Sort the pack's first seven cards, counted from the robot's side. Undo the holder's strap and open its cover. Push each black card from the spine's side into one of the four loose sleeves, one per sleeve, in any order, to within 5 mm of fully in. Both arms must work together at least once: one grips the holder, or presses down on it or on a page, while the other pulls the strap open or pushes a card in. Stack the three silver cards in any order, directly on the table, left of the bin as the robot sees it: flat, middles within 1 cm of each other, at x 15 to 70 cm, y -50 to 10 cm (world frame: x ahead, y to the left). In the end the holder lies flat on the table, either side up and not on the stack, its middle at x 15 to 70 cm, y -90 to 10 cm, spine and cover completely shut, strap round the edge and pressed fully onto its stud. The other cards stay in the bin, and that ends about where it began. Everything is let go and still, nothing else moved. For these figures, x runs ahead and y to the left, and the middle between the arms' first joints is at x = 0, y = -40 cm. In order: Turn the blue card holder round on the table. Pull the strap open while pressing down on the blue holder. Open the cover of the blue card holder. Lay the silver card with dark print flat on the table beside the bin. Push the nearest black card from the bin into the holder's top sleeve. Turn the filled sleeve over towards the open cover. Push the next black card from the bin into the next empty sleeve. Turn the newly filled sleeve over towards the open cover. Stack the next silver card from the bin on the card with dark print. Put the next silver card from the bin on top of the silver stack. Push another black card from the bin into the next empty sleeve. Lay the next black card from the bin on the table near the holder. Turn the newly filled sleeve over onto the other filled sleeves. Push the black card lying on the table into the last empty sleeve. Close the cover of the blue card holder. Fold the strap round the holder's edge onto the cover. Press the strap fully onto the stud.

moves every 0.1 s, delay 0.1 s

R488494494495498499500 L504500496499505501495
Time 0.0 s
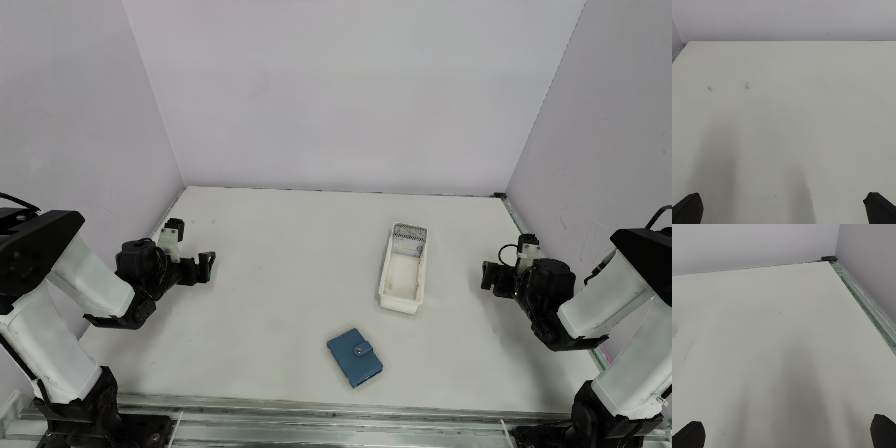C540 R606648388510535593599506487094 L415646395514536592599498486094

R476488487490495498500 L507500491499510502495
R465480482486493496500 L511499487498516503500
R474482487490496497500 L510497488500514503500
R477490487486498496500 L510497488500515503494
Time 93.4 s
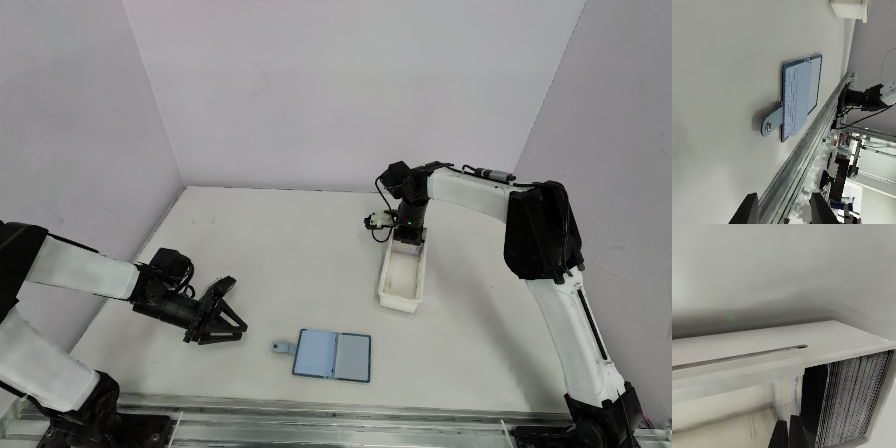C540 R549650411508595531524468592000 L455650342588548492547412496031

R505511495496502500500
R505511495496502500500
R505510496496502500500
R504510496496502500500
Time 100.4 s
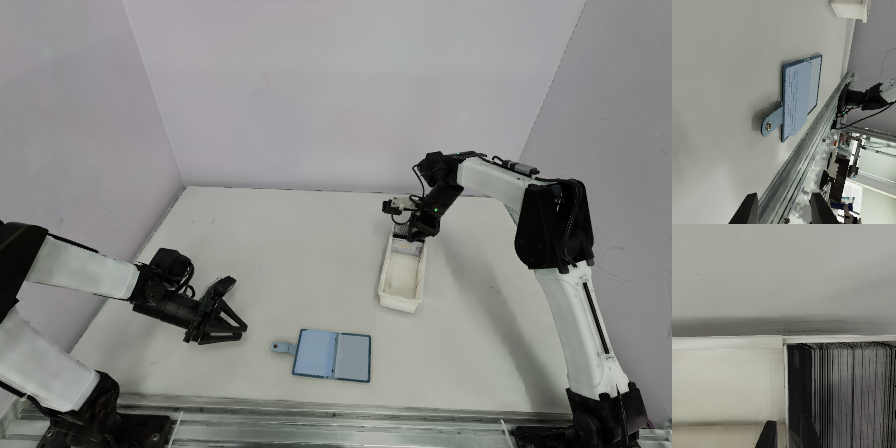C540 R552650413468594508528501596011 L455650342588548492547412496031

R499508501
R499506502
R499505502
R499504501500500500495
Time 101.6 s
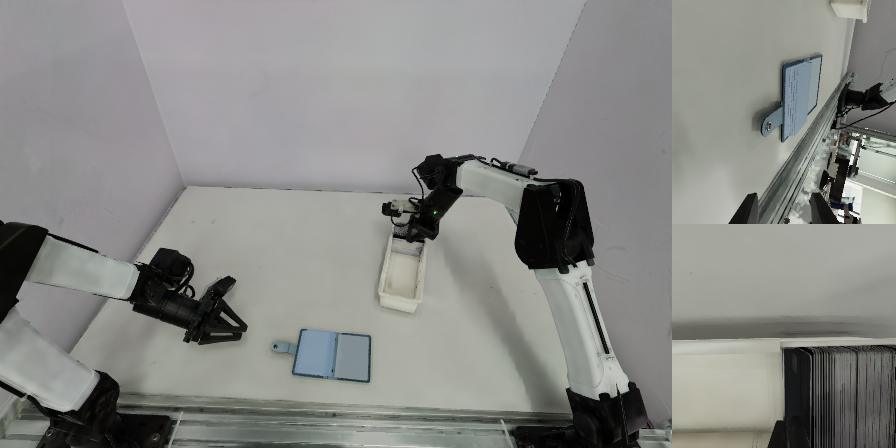C540 R551652413468594509528500596000 L455650342588548492547412496031

R500503499
R500503499
R500503499
R500503499
R500503499
R500503499
R500503499
R500503499
R500503499
R500503499
R500502499
R500502500
R500503499
R500502500
R500502499
R500502500
R500502500
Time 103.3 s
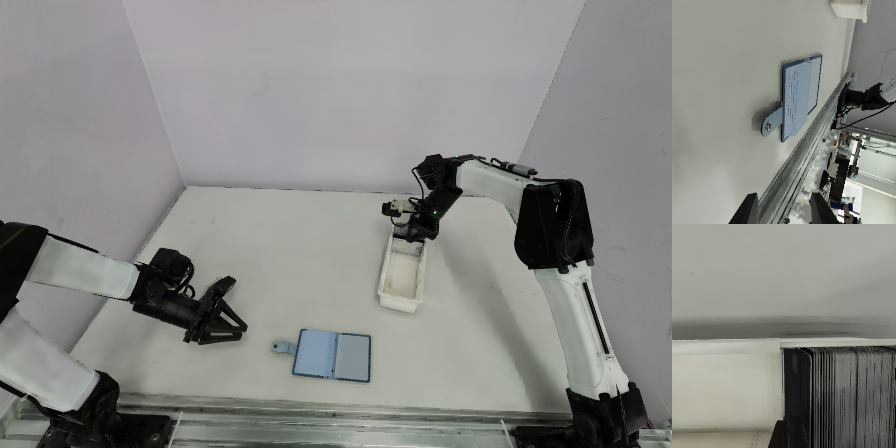C540 R551652413468594509528500596000 L455650342588548492547412496031

R500502500
R500502499
R500502499
R500502499
R500502499
hold
R500502499
hold
R500502499
R500502499
hold
R500502499
R500499499
R500496499
R500495499500500500514
R500494499500500500508
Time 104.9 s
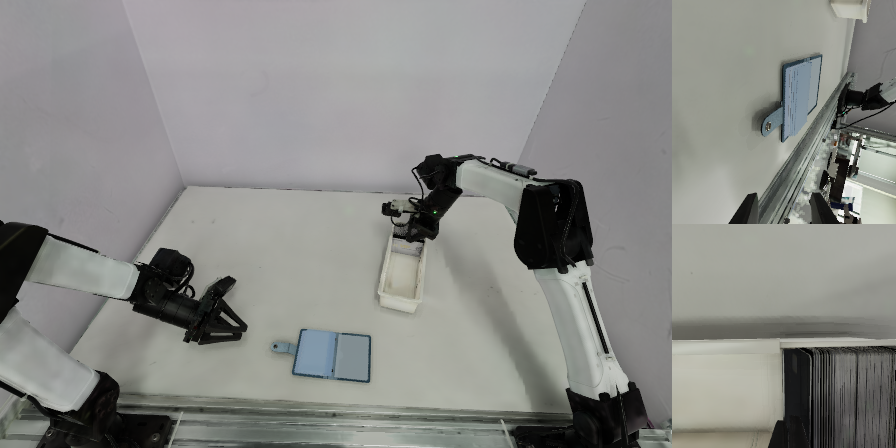C540 R551652414468594509528501596001 L455650342588548492547412496031

R500495499500500500510
R500493499
R500493500
R500496500
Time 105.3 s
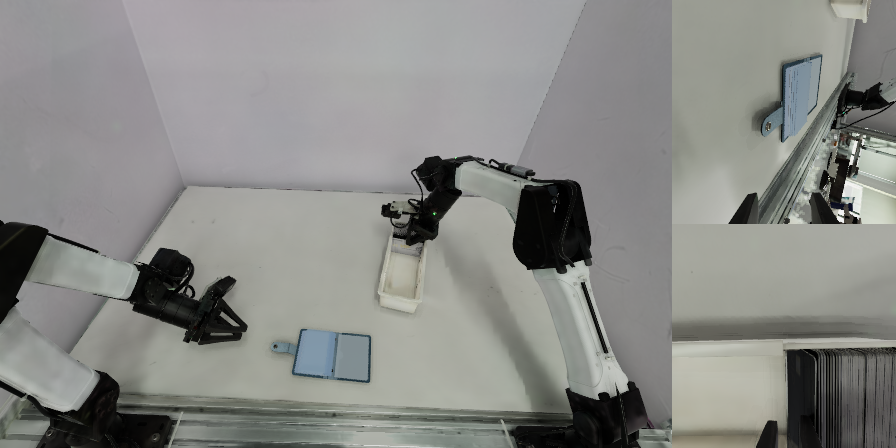C540 R551653413468594507529503596010 L455650342588548492547412496031

R500498501
R500498502
R499497504503499500500
R499498504503499500500
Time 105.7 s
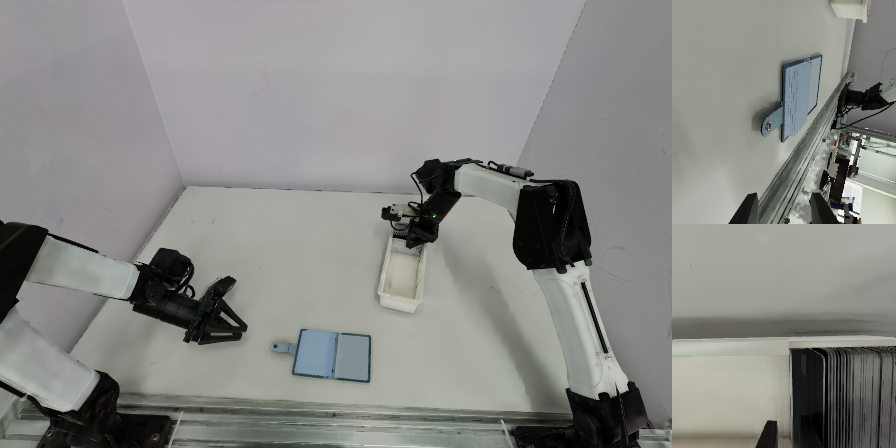C540 R552655412468595506529504596010 L455650342588548492547412496031

R499497504503499500500
R499496503503499500500
R500495504503499500500
R500495504503499500500
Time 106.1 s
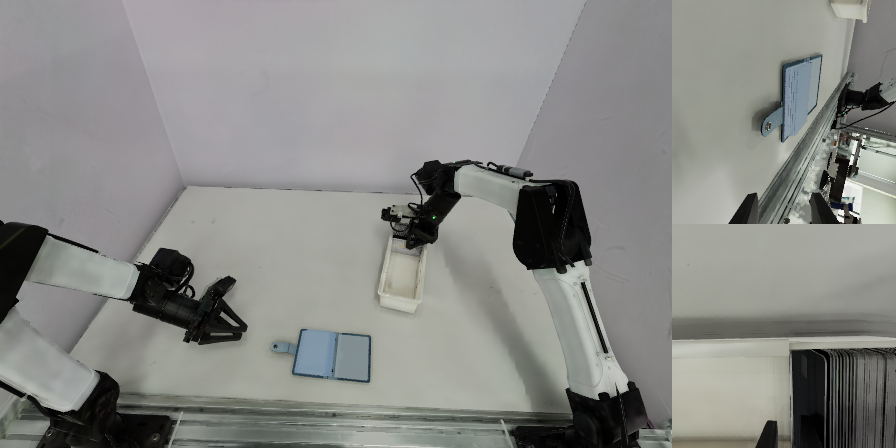C540 R552656412468595506529503596011 L455650342588548492547412496031

R499494503503499500500
R499494503503499500500
R500494503503499500500
R500493503503499500500
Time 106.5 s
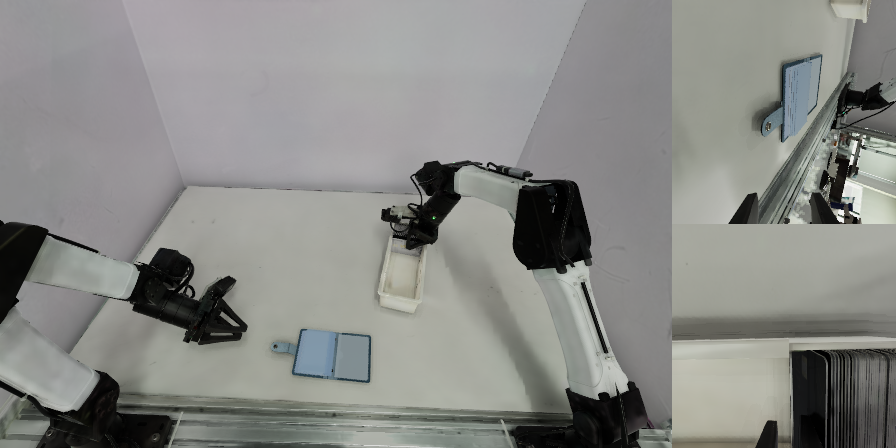C540 R552656412468594506529503596011 L455650342588548492547412496031

R500493503
R500493503
R500493503
R500493503
R500493502
R500494502
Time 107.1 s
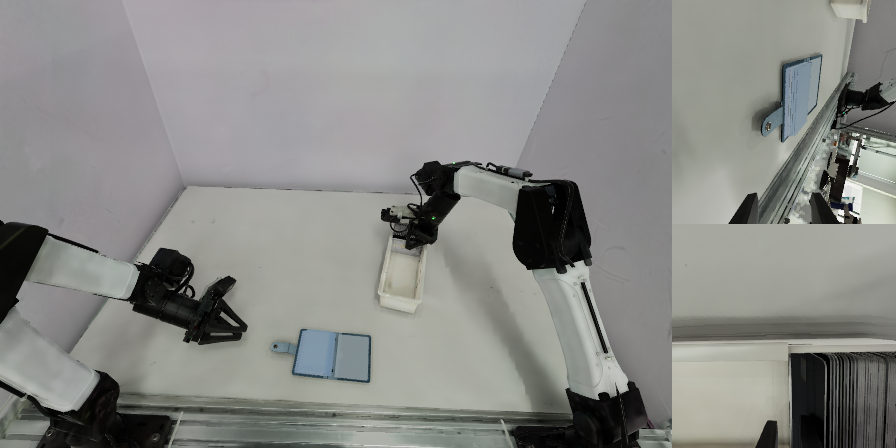C540 R551656412468594507528503596011 L455650342588548492547412496031

R500494502
R501494502
R501494502
R500494502
R500496501
R500498501
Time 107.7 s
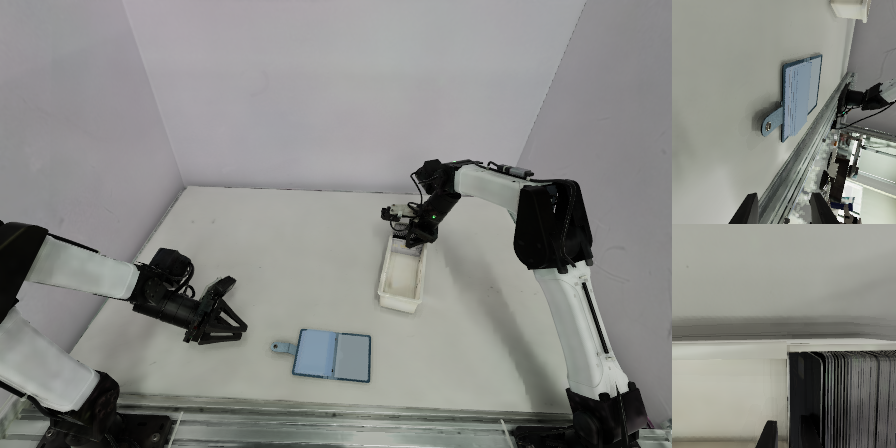C540 R551655413468594508528501596011 L455650342588548492547412496031

hold
hold
hold
R500500500500500500489
R500500500500500500489
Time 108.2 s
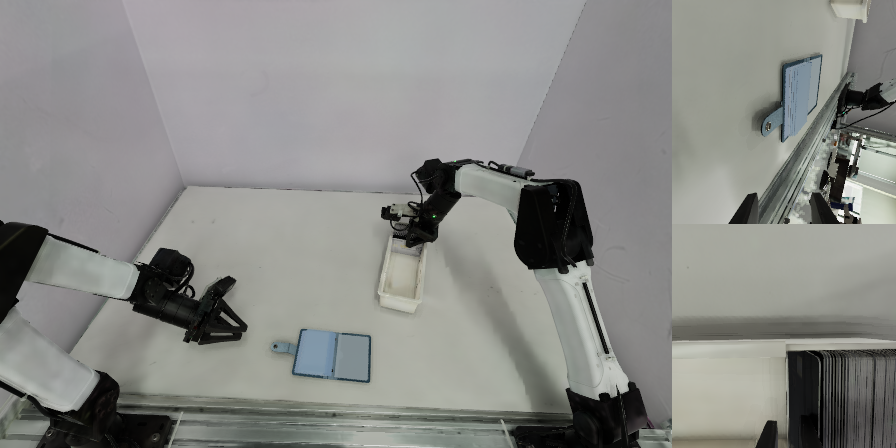C540 R551655413468594508528501596002 L455650342588548492547412496031

R500500500500500500495
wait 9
R500496500
R500491501
R500482501
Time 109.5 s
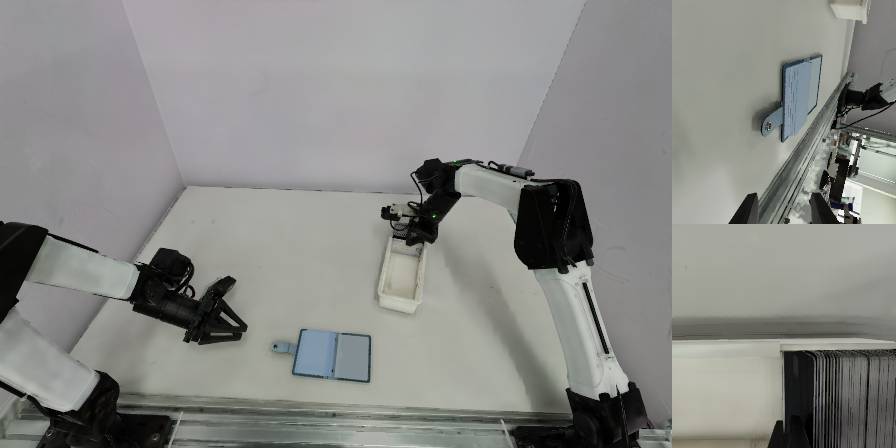C540 R551654413468594508528501596000 L455650342588548492547412496031

R500474501
R500468500
R500465498
R500464496505503498500
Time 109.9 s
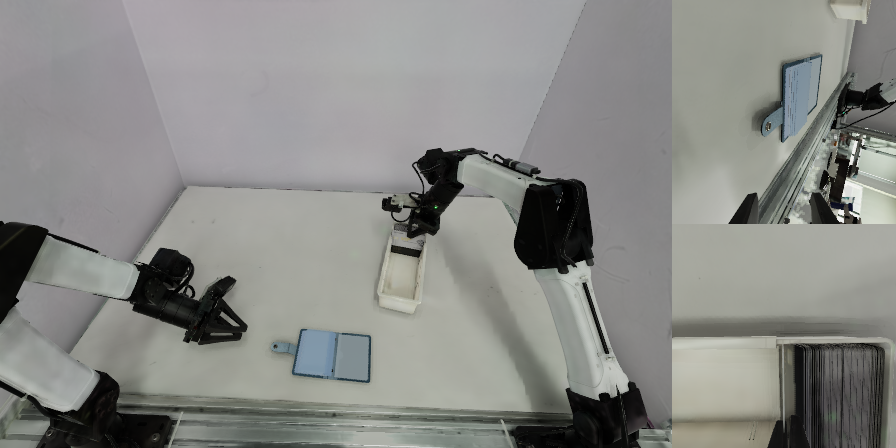C540 R551644414468594510528499596000 L455650342588548492547412496031

R500467493510505496500
R501477492514508494500
R499478499520509494500
R499487509518508496500
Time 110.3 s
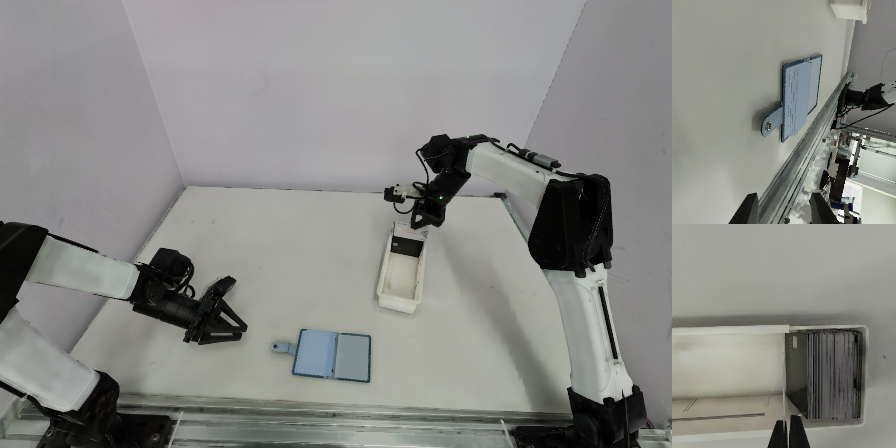C540 R551634409472594519530489595000 L455650342588548492547412496031

R501497515513507497500
R502505517507506498500
R503511513503505498500
R503512509501504498500
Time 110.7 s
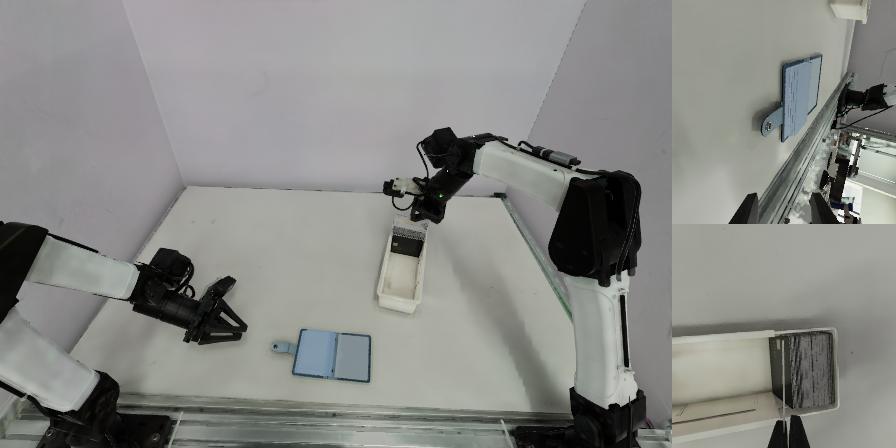C540 R550630411473592530532479592000 L455650342588548492547412496031

R503512507501504498500
R503513506500503499500
R502513503
R501510502
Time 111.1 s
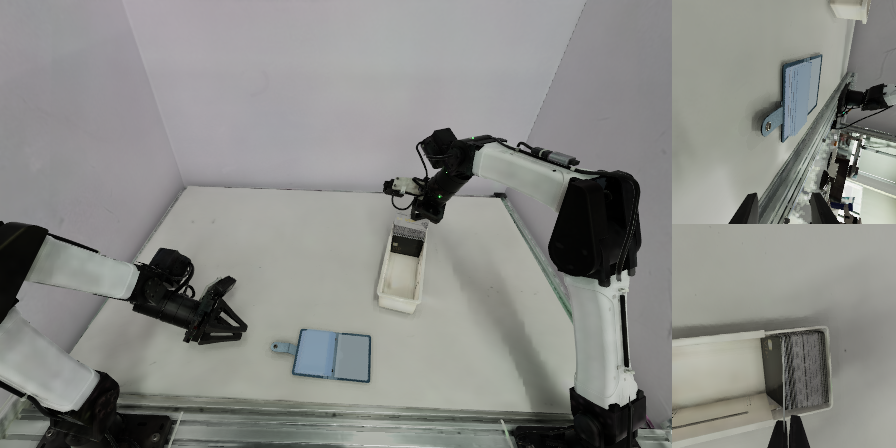C540 R551631412475591533535477591000 L455650342588548492547412496031

R501507501
R501507500
R501505499
R501503499
